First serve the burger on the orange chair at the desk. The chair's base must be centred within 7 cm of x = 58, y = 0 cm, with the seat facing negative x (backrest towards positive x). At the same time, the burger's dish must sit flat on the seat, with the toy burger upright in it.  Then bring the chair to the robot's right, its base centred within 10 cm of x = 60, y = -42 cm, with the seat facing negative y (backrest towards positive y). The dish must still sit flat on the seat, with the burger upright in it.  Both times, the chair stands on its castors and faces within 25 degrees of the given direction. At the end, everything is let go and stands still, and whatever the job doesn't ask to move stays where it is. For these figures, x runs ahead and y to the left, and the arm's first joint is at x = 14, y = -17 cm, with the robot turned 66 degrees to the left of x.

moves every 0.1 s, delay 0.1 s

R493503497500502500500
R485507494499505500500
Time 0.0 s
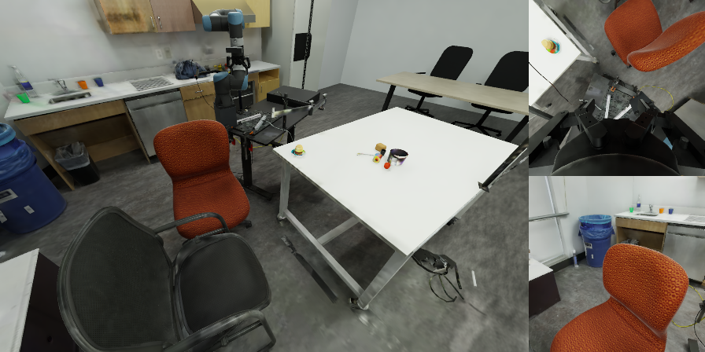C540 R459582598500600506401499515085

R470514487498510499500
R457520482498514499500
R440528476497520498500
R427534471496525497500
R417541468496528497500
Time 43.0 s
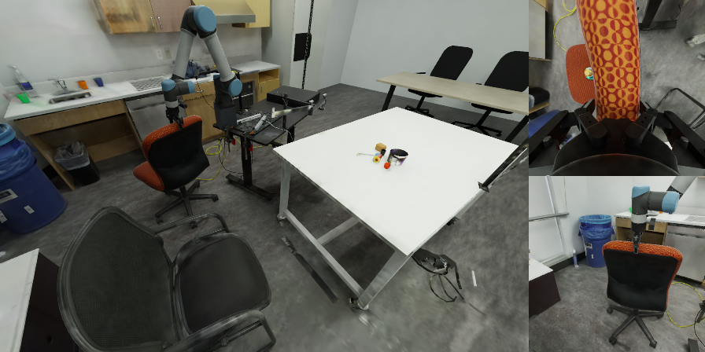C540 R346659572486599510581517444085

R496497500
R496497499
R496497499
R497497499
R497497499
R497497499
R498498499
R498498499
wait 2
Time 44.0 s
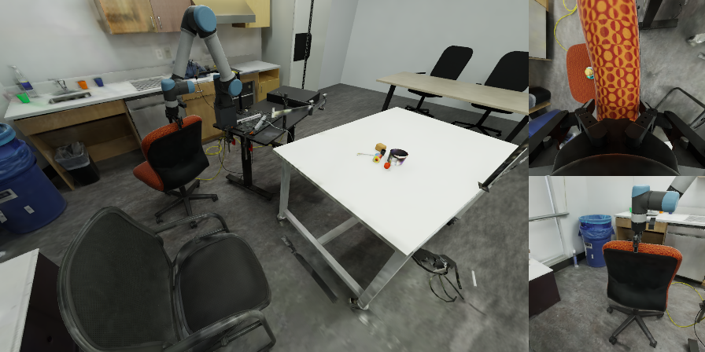C540 R345658571485598509581518444085

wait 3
R501494499
R503488499
R504476498
R506466497
R508454495
R511445494
R512444494
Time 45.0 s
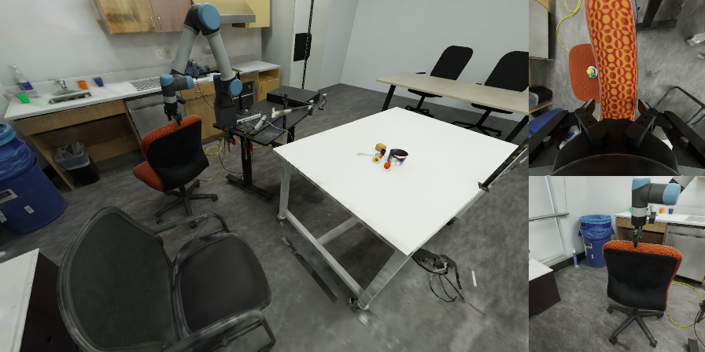C540 R345649571485598509581518444085

R512444494
R511452495
R510460496
R508473497
R507484498
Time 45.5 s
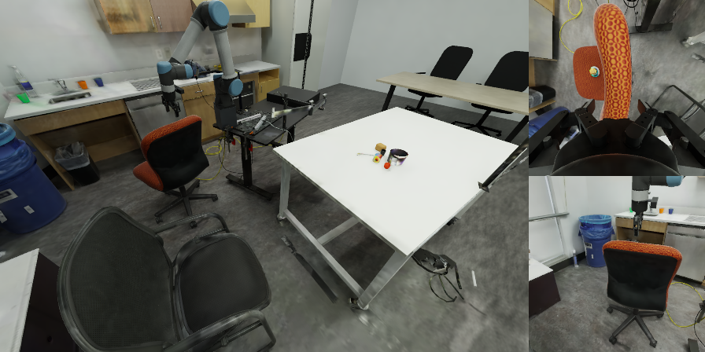C540 R347634569485598509581518444085

R505492498
R505497499
R504500499
R503502499
R502503499
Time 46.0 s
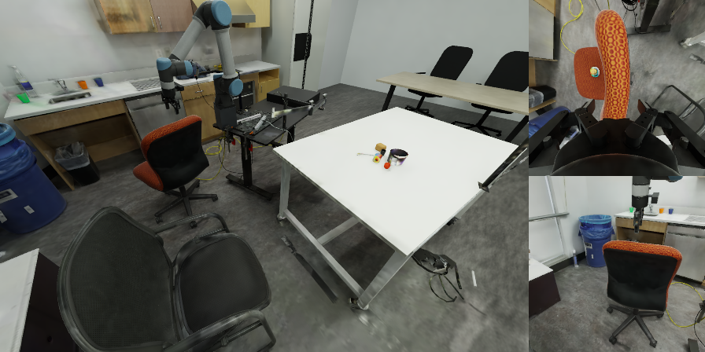C540 R349631569485598510581518444085

R500503499
R500502500
R499502500
R499502501
hold
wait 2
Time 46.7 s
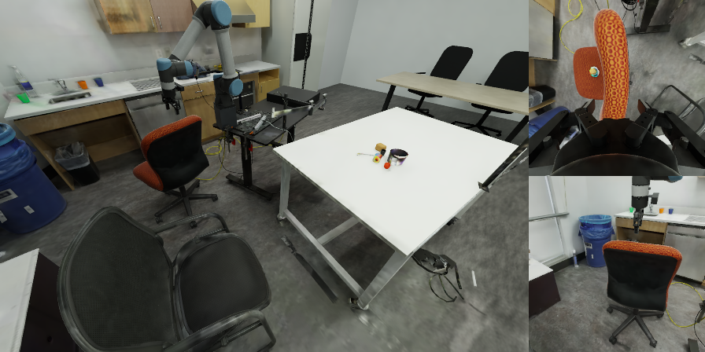C540 R349631569485598509581517444085

hold
hold
hold
hold
hold
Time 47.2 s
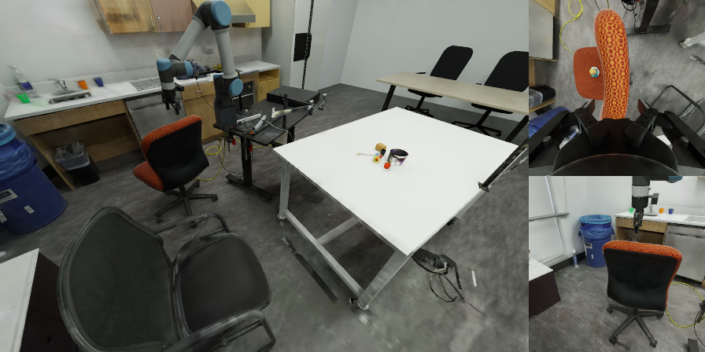C540 R349632569485598509581517444085

hold
hold
hold
hold
hold
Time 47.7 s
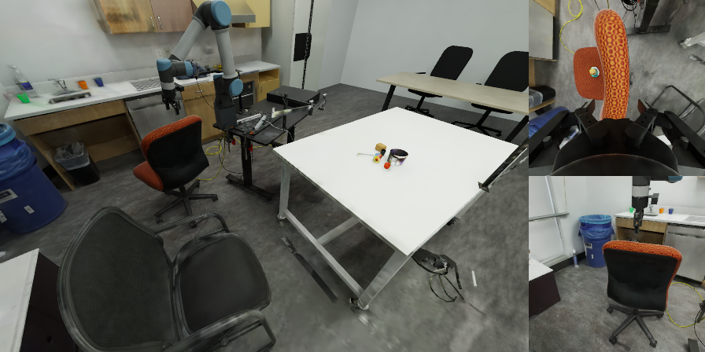C540 R349632569485598509581517444085

hold
hold
hold
hold
hold
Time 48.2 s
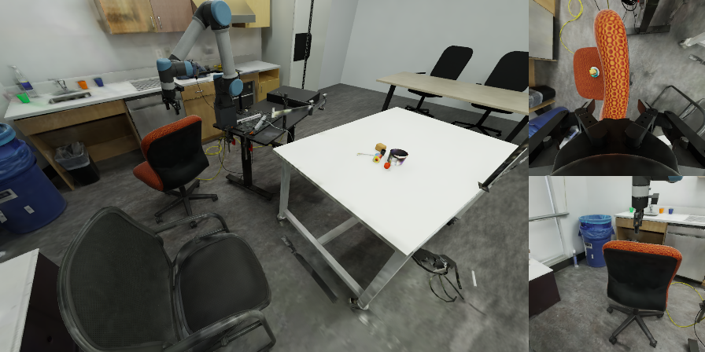C540 R349632569485598509581517444085

done
